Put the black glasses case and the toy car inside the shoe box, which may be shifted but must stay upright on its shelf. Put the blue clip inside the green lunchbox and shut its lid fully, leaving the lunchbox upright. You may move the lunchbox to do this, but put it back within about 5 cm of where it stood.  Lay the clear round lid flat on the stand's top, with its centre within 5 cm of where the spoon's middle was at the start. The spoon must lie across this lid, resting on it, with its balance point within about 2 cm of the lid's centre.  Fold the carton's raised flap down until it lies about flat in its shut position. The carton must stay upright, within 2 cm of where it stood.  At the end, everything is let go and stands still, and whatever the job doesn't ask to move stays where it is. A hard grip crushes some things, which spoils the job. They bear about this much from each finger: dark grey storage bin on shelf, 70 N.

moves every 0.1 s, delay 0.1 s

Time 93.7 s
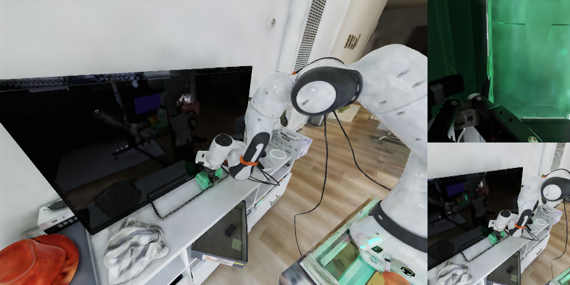C532 R492657401476593529560538429081e569515346

hold
hold
hold
R500499499500500500514
R500499499500500500506
R500499499500500500506
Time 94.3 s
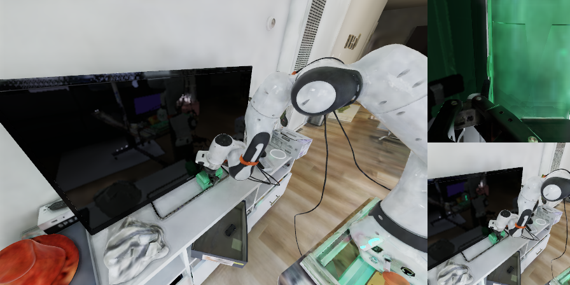C532 R492657401476593529560537429085e569515346

hold
hold
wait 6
R502490499
R503481497
R506470494
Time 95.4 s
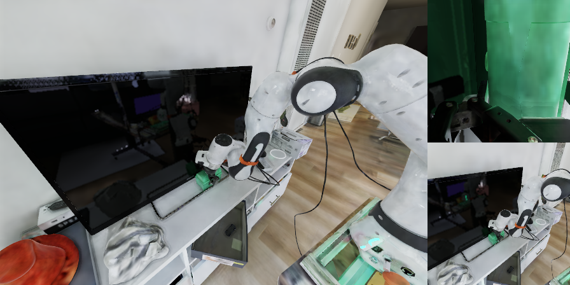C532 R491655401476592529560538429087e570512345

R510462490
R519452481
R527445473
R539450478498501500500
R549457486496504501500
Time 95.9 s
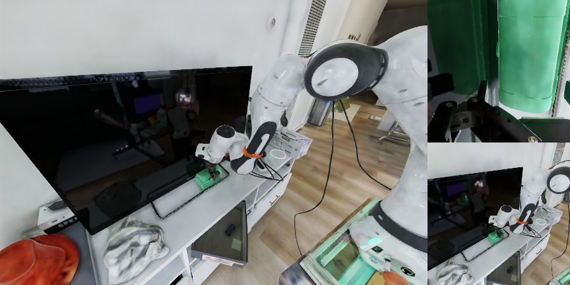C532 R494642397475592530559539429087e574502343

R554466494495505502500
R554478505494506504463
R551487512494506505463
R548493517494506506466
R534496511495504505476
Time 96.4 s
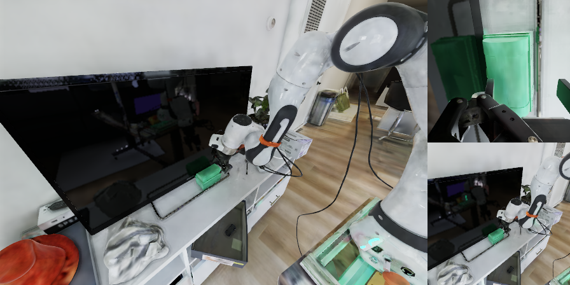C532 R512635402476593527549536421064e584491344

R531496512495503506486
R530495513495503506500
R534494518495503507500
R527493514496501506500
R529493516497502506500
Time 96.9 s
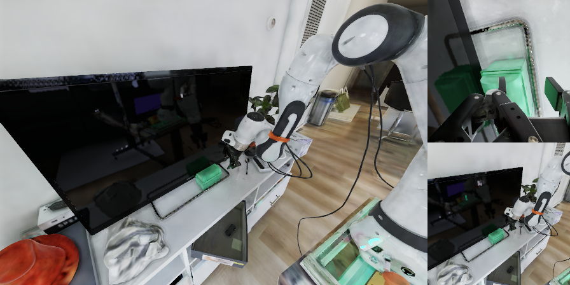C532 R525636409474594524539533414049e593490353

R530493517496503507500
R528493515496503507500
R531493519496503507500
R534494522496504507500
R530494519497503506500
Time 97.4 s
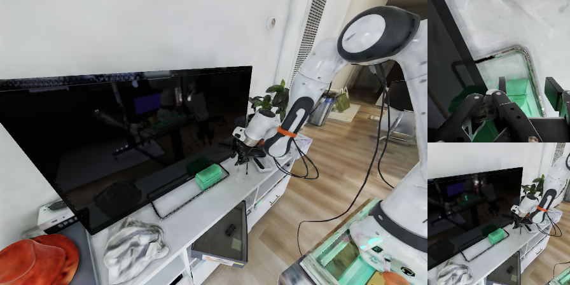C532 R537636416470593521529529409049e607491362

R531497520497503506500
R532499521496503506500
R527500518497503506500
R529500521497503507500
R531501523497504507500
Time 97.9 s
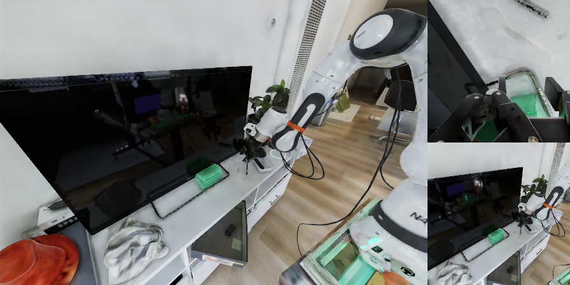C532 R550636424467593519518526405049e623492368

R527500522497503506500
R529499525497504506500
R530499528497504507500
R531498532497505507500
R533498536497505508500
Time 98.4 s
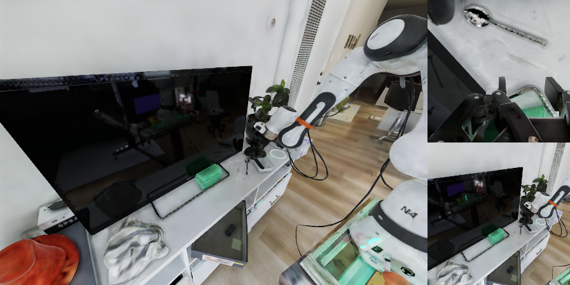C532 R566637432464592515508519402049e643497371

R533499538497506508500
R533499539497506509500
R522498532499504508500
R521497532499504508500
R523497533499505508500
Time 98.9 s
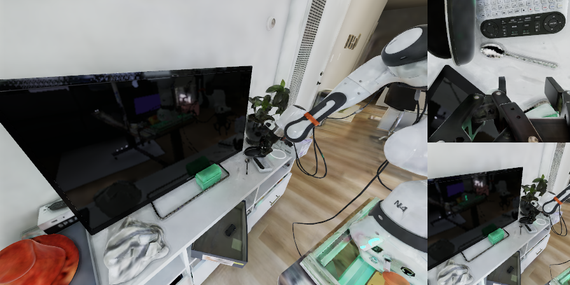C532 R578638440461591513499514401049e659502371

R529496537498506508500
R524495533499505507500
R525495533500505507500
R523495531500505507500
R523495531500504507500
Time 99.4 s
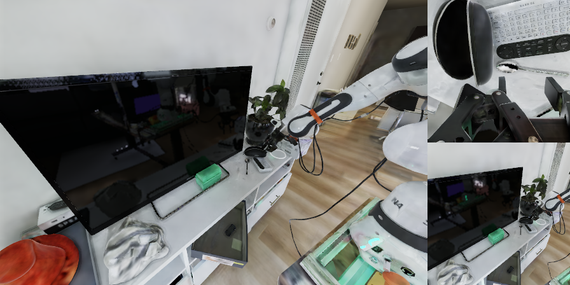C532 R589639447458590512489508401049e669508370

R521495530500504507500
R519494528500503506500
R512494522501502505500
R509494520502501505500
R508493519502501504500
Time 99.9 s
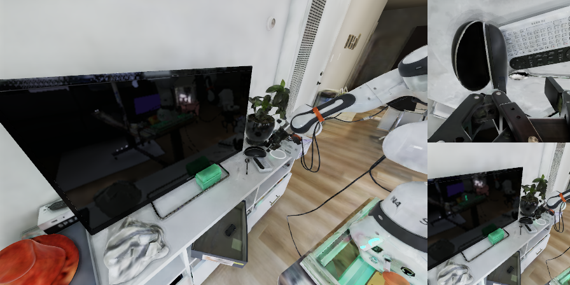C532 R595639452455589511484504401049e675513369

R509493519502501504500
R511493519502501504500
R512493519503501504500
R512493519503501504500
R511493518503501504500
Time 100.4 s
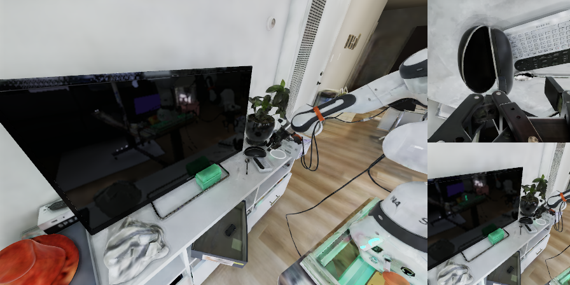C532 R598639454454588511482503402049e676514369

R509493516503500503500
R506493515503499503500
R505493514503499503500
R504492513503499503500
R504492513503499503500
